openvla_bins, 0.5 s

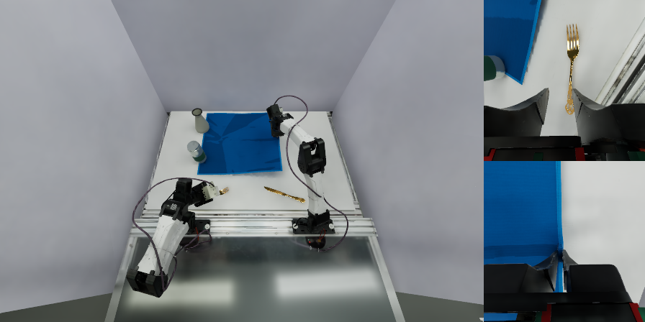R 219 -155 1121, 20 -3 98, 97 -10 -20, 9. L -187 165 945, 50 -10 86, 40 91 -13, 43. Camera 972, 0 -50 -86

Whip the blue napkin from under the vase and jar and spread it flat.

163 132 120 119 151 125 0 128 128 128 128 128 129 132
